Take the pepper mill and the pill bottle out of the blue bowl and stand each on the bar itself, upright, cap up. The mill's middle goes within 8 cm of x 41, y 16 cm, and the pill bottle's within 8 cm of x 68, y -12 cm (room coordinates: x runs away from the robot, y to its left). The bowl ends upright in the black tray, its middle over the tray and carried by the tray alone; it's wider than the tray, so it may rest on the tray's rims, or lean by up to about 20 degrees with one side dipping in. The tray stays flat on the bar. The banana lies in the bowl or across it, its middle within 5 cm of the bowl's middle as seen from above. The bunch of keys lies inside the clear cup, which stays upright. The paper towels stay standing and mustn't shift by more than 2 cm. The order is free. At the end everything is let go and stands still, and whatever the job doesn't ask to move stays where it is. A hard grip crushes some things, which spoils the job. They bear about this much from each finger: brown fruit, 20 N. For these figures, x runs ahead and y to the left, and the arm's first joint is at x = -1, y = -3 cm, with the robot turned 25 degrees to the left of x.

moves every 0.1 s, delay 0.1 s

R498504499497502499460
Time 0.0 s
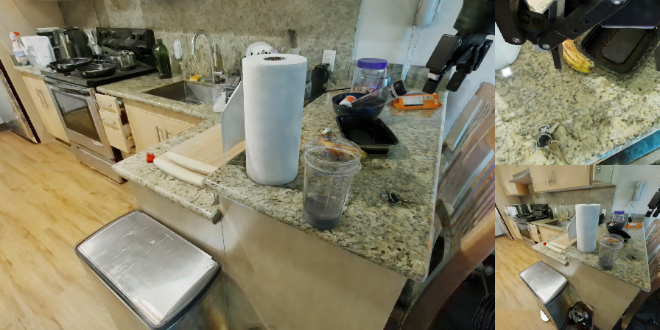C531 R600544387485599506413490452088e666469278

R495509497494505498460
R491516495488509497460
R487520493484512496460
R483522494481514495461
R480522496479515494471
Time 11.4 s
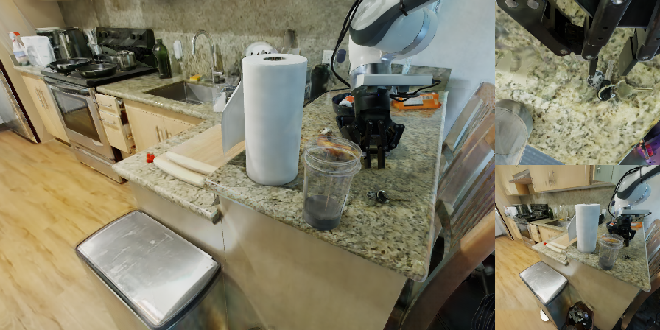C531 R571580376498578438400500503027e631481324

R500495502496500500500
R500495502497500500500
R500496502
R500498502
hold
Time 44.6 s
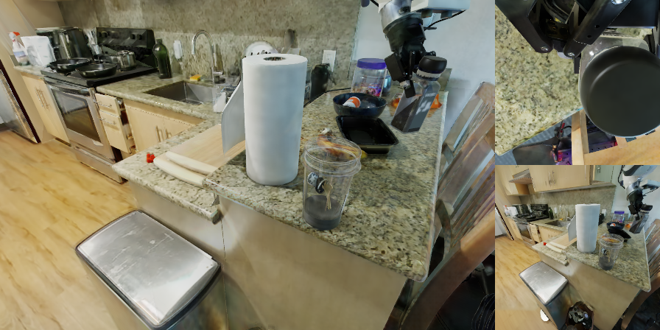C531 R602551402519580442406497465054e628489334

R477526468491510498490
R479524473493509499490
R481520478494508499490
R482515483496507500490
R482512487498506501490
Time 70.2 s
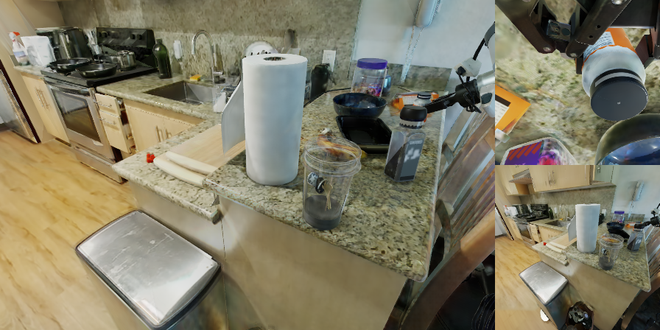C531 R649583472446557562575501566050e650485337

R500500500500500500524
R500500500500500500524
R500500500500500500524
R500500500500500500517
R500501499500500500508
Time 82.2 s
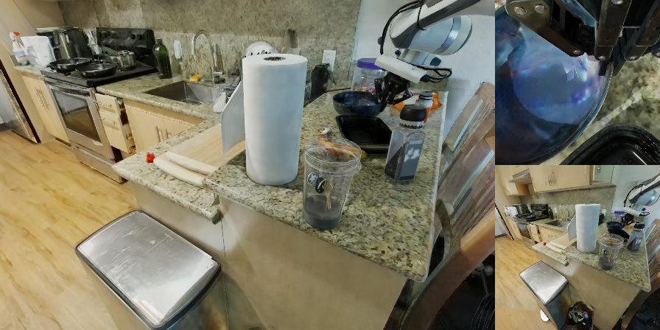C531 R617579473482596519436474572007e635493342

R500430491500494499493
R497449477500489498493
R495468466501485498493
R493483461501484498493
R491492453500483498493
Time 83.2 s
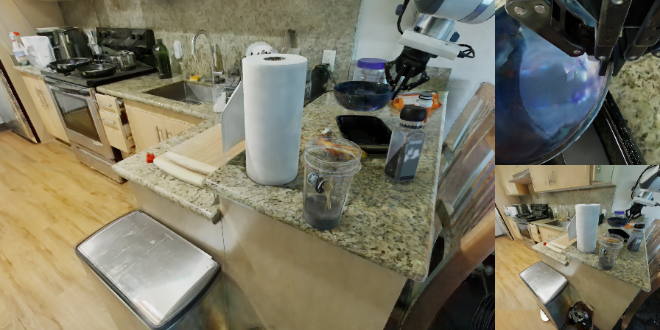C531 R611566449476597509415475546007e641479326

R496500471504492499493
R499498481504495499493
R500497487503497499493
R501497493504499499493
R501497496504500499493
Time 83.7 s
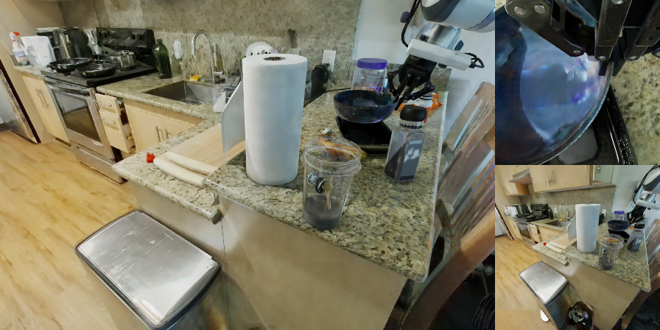C531 R610570440476597507411475539007e644476320

R501497498504501499493
R500496498503501499493
R500495499503501499493
R500495500504501499493
R500493501504501499493
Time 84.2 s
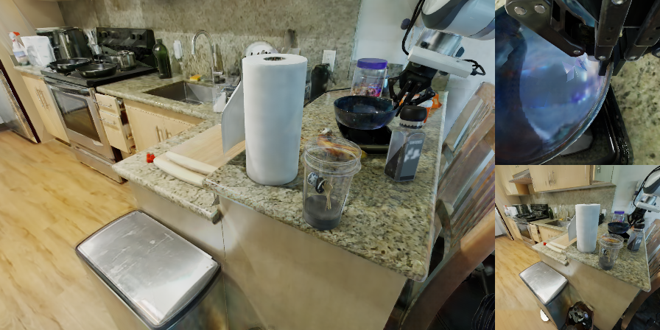C531 R609573437476597507411475539007e644475318

R501491503504501499493
R501489504503501499493
R502487506504501499493
R502487507504501499493
R502487507504501499493
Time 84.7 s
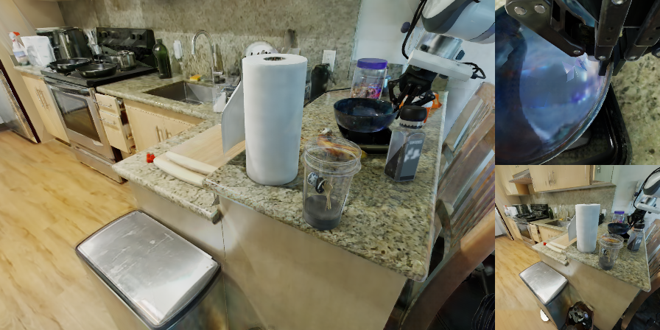C531 R609574436476597507411475539007e644474317

R502487507503501499493
R501489505
R501492504
R501496504
R501499503
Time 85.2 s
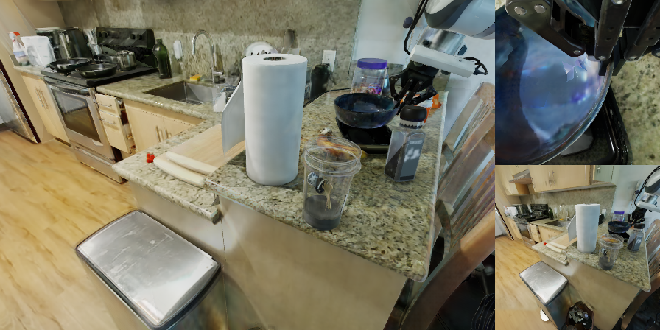C531 R609570437476597510411474538007e645474316

R500501503
R500501503
R499501502
R499501503
R500501503
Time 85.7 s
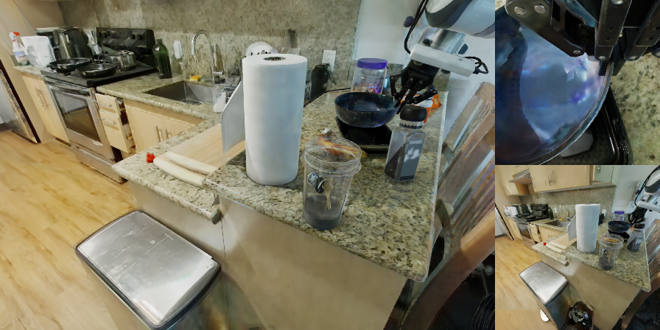C531 R609570437476597510412474539007e645474316

R500501503
R500501503
R500502502
R500502501
hold
hold
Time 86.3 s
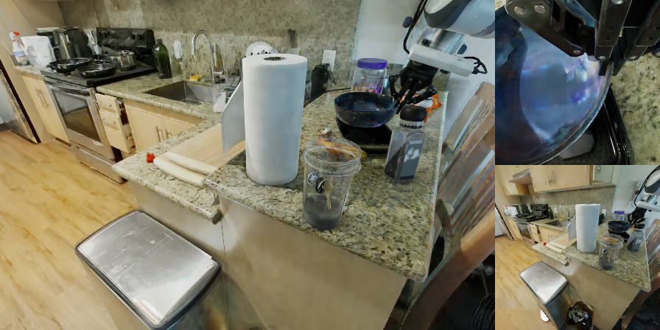C531 R609571437477597510411474539007e645474316

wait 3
R500505499
R500509499
R500512499
R500514499
R500512500
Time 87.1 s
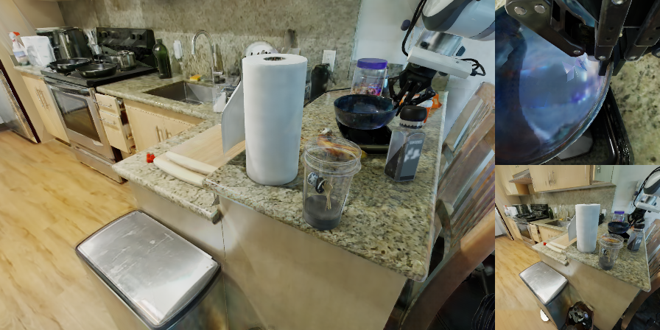C531 R610573437478597509411476539007e644475317

R499512500
R499511499
R498512499
R498509498501500503493
R498507497501500503493
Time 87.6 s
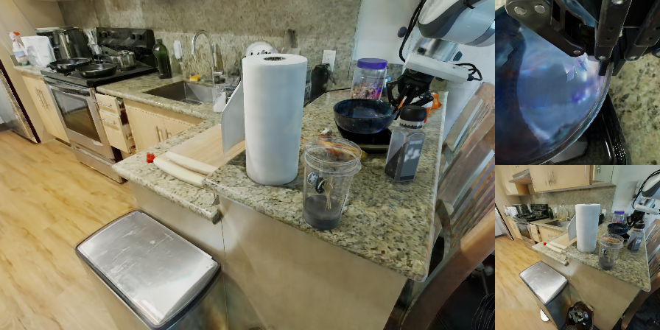C531 R610576438479597510411477540007e643475319

R498506496501499503493
R498506496501499503493
R498506496501499503493
R498506496501499503493
R499506496
R500505495
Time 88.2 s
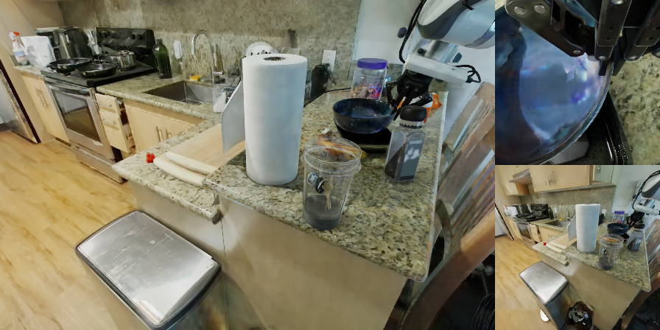C531 R609576439477597511412474539007e643475319

R500505494
R500505494
R500504494
R500504494
R500504495
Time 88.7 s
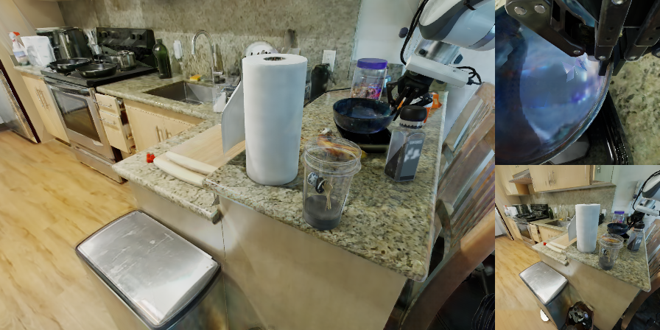C531 R609576438476596512412473539007e643475318

R500504496
R500504497
R501504497
R500502499499500499526
R500500500499500499526
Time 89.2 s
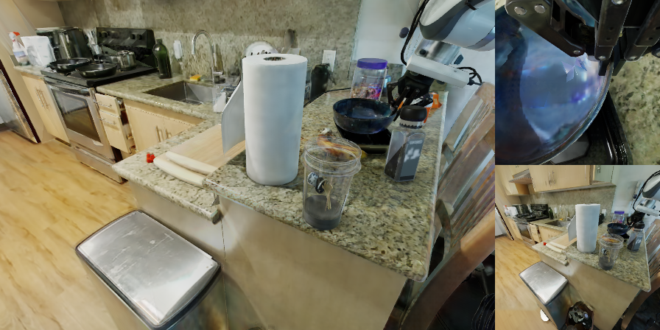C531 R609576438475596511412473539008e644475318

R500500500499500499525
R501496504500500499516
R502493506500501499506
R502493507
R502493507
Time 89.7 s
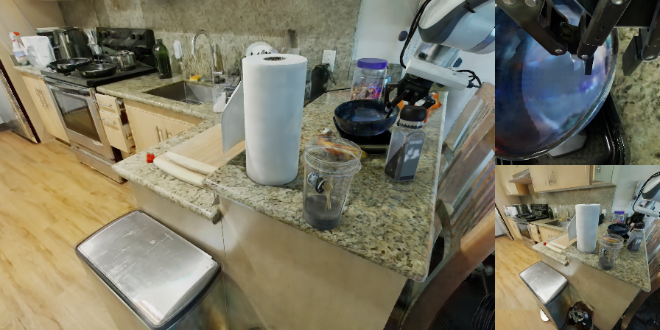C531 R609578436475596510412473538033e644475318

R502493507
R502493507
R502494506
R502496504
R502498503
R502501502
R502502501
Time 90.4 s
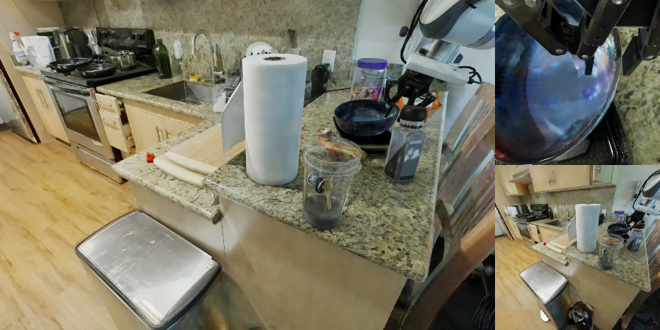C531 R609576438475596511412473539033e644475318

R501503501
R500503501
R500502501
hold
hold
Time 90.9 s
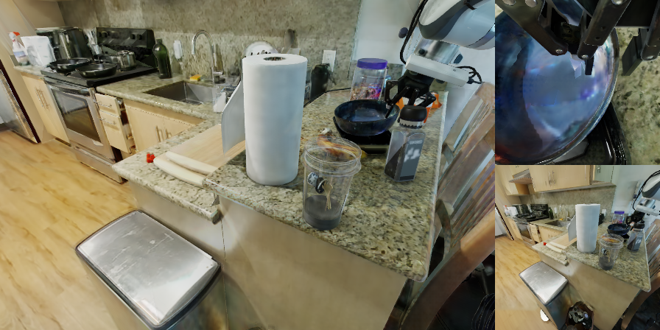C531 R609576438476597510412474539033e643475318

hold
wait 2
R502487498
R505475497
R504464488500495499500
R502457479500490498500
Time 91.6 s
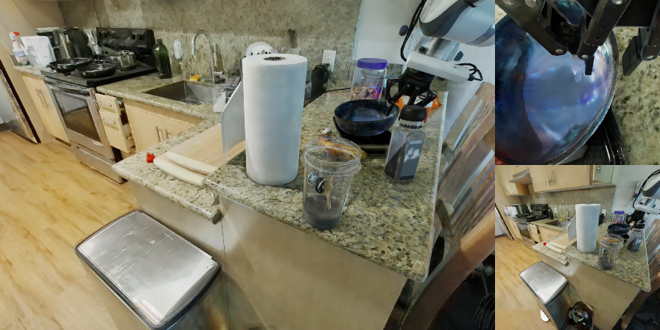C531 R611573439478597510411476538033e644475317

R494465469500484496500
R488476463500479495500
R482488460500475494500
R479496459500473493500
R476501458500472493509
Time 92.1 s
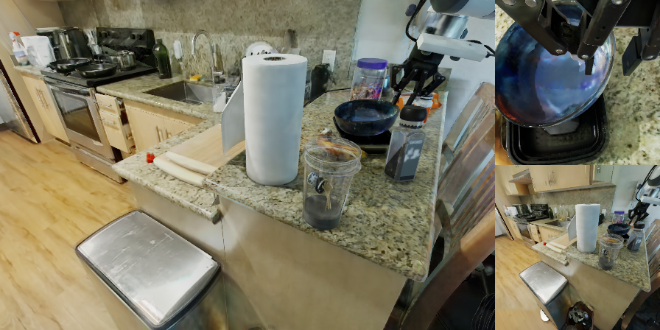C531 R607563429484599505403484518033e646472312

R474501458500472493509
R469501459500473494507
R465500460500473494500
R474500469500479496500
R471502473500480496500
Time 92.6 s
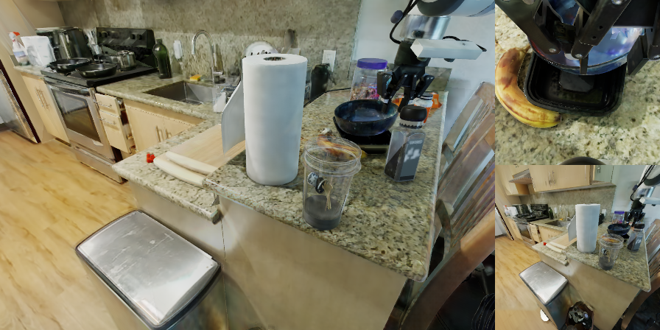C531 R595564418494600501401494488042e645472309

R469503477499479496500
R472503481499481497500
R465506487499480496500
R461509494500479495500
R466509499500481495500
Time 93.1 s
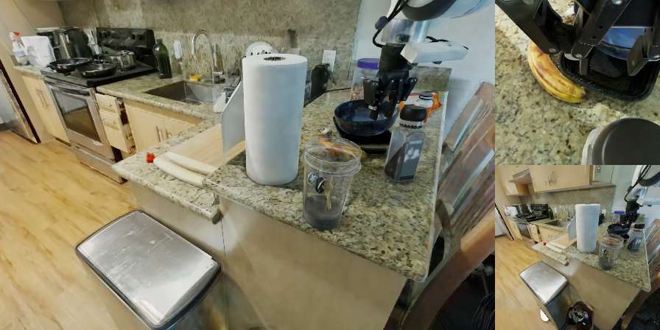C531 R584565412500600500405499468042e641472309

R462513504499480494500
R460515508499479494500
R464514510499481495500
R464514511499482495500
R467512510499484496500
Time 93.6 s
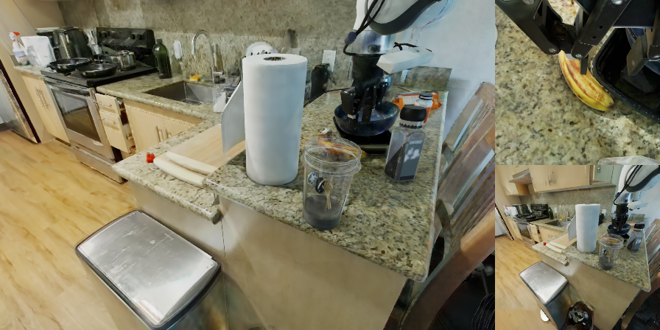C531 R571570413507600500414506449042e633476315

R470510510499485496500
R474508508499486497500
R479505506499488498500
R482504505499490498500
R485503504499491499500
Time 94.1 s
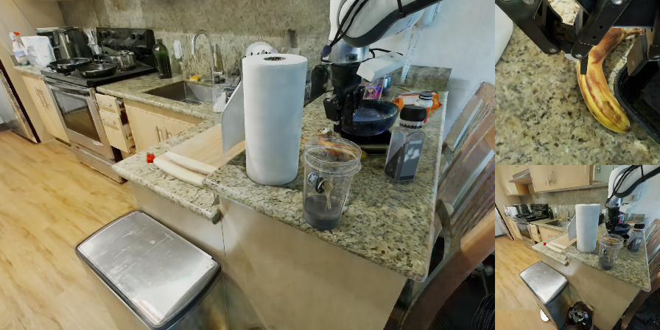C531 R564574416512599501421510439042e626481320

R486503503499492499500
R486503502499492499500
R486503502499492499500
R485503501499492499500
R488502501499493500500
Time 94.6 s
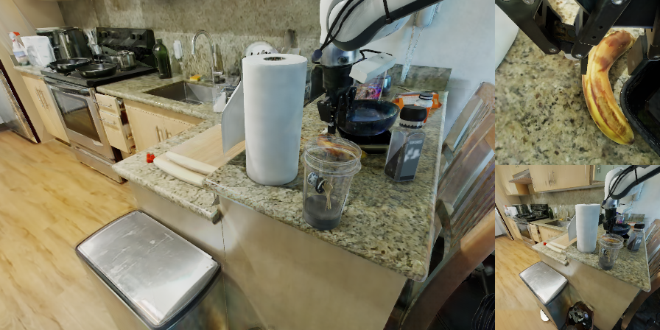C531 R560575417514599502425511435042e624483322

R491501500499494500500
R494500500499495500500
R495500499499496500500
R495500498499496501500
R495500498499496501500
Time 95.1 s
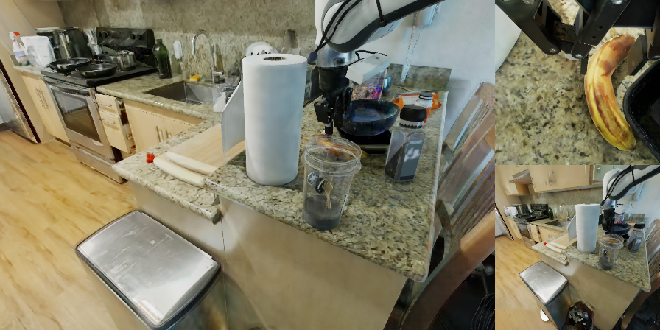C531 R559575417514599502426512433042e622484323

R496500498499497501500
R497500499
hold
hold
hold
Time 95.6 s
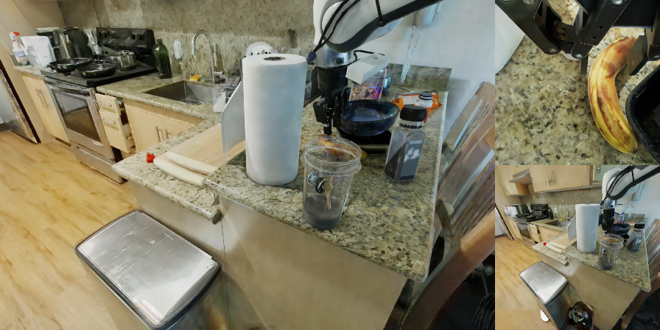C531 R558575417514599502428512431042e622485323

hold
R501511501499502501500
R502522503499504501500
R502530503499505501500
R501533503500505501500
R499528503501505502500
R498524501501504502500
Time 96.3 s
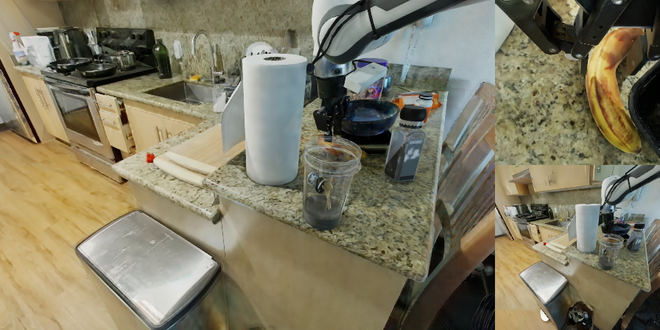C531 R560583418516599499427511432042e621487325

R499519500502504503500
R499516499502504503500
R500514498502504503500
R500512497502503503500
R500511498502503503500
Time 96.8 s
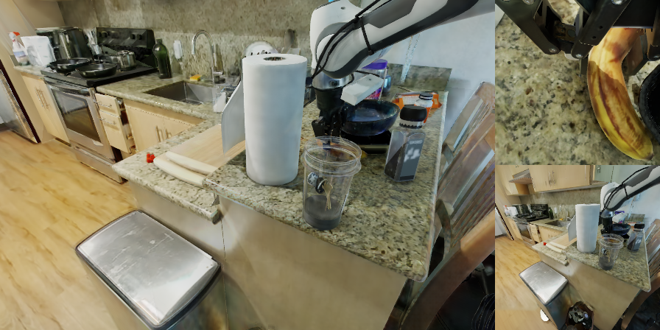C531 R560589419516599499427512433042e619489327

R500512498501503503500
R500512498501503503500
R500510498501503503500
R499508498502503503500
R499505498502503503500
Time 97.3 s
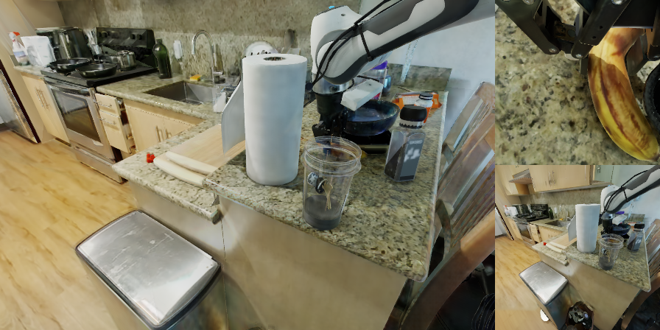C531 R560592419516599499427511433042e619489327

R498503497502503503500
R498503497502503503500
R499503497502503503500
R500502496501502502500
R501500496
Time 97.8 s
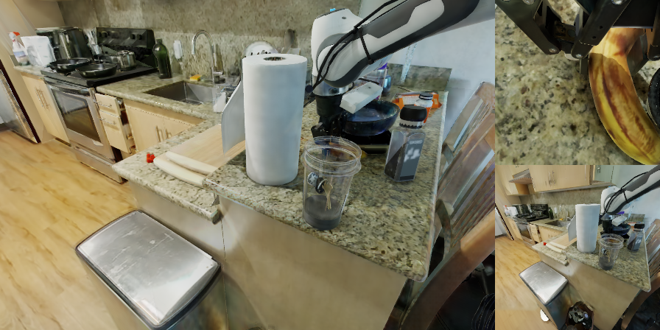C531 R560593419514599500425511434042e619489327

R501497496
R501496497
R500497498
R500498499
hold
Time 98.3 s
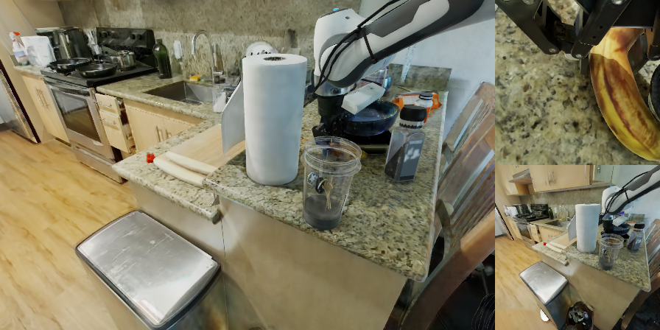C531 R560592418513599500425510435042e620488326

hold
hold
hold
R500501500500500499490
R500501500500500499490
R500501500500500499493
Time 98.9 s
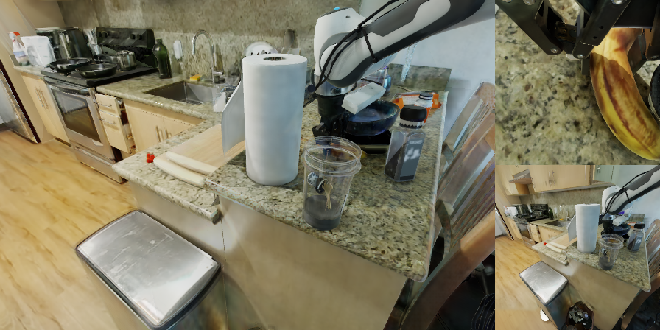C531 R560592418513599500425510435033e620488326

hold
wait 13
R501499502
R501499502
R500500502
R500500502
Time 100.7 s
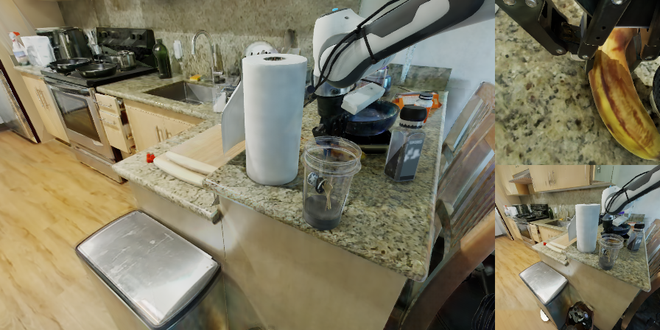C531 R560593418514599500425511435033e620488326

R500500502
R500500502
R500499502
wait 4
R499500500500500501507
R499500500500500501507
hold
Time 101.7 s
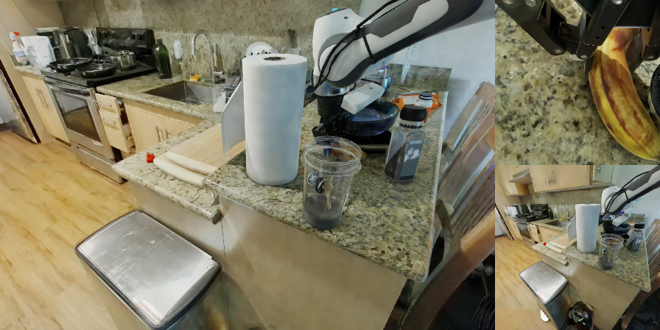C531 R560592418514599500425511435040e620488326

hold
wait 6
R499500500500500501493
R499500500500500501493
R499500499500500501495
hold
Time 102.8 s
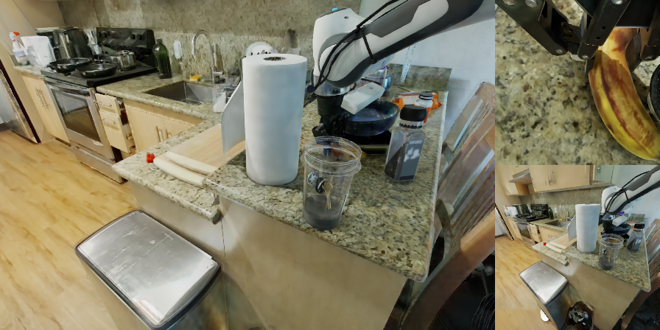C531 R560592418514599500425511435033e620488326

hold
hold
hold
hold
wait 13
R501500500500500499506
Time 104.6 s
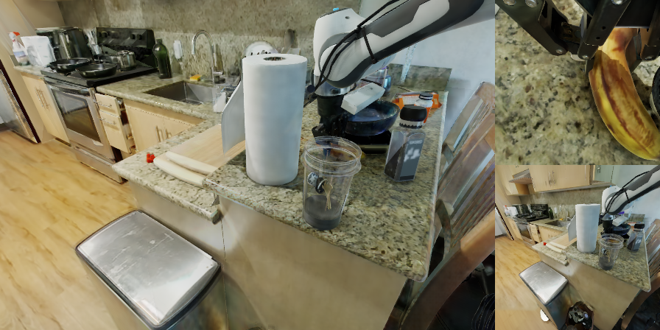C531 R560592418513599500424510435033e620488326

R501500501500500499506
R501500501500500500505
R501499502
R500499502
R500498502
R500498502
R500499502
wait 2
R500499501500499500493
R499499501500499500493
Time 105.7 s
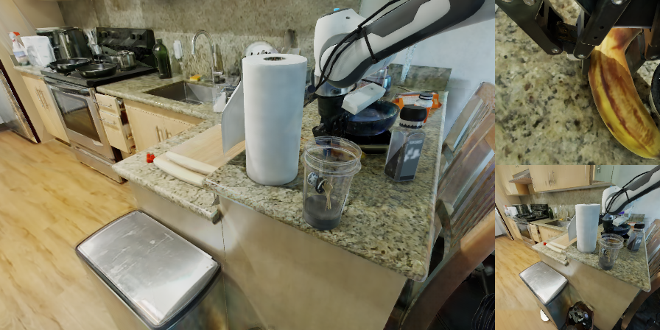C531 R560593418513599500425510435037e620488326

R499500501500500500495
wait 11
R496496496
R492491490
R490481488
R489472485
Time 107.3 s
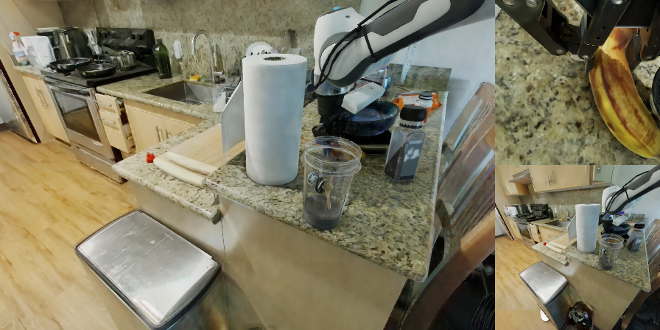C531 R559592418512599501425510435032e620487326

R489459489500498499500
R490449494501496499500
R486448506502490499500
R483452516504483499500
R488460523505478499500
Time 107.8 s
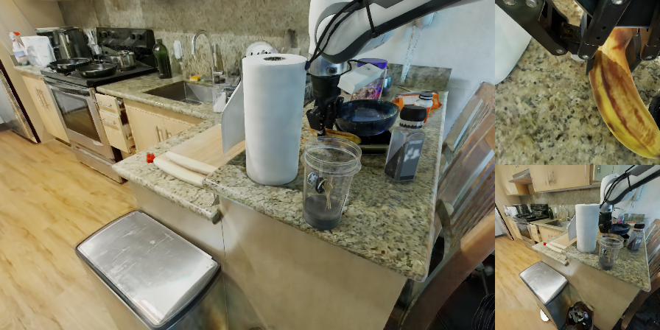C531 R552576418509599503430509429032e621486324

R494468527506476499500
R510477527506475498500
R524482527506474498500
R536487525507475499500
R544487521507475500500
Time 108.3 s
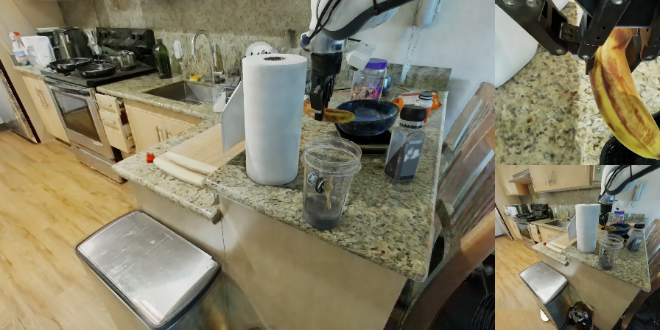C531 R553567428506599512453513413032e623485325

R539490510506481500500
R541491504505482499500
R542492501505482500500
R542494501505483500500
R545497502505486500500
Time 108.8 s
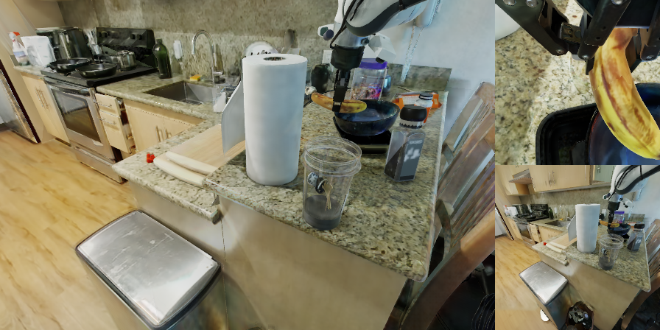C531 R566565435502599517471517406032e629482323

R542499500504489500500
R537501498503491500500
R531501497502493500500
R523501496502495500500
R519501496502496501500
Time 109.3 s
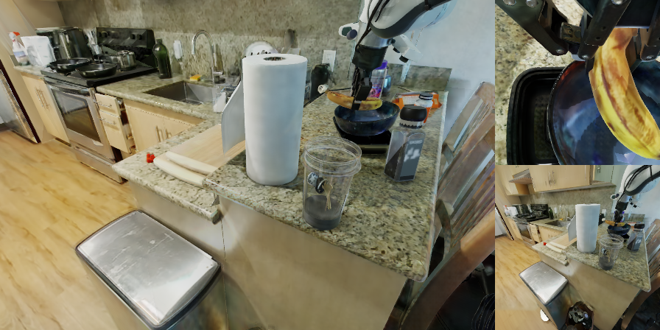C531 R580566439500598520481519404032e635478321

R515500495502497501500
R514500495501497501500
R513500495
R512499495
R512500496
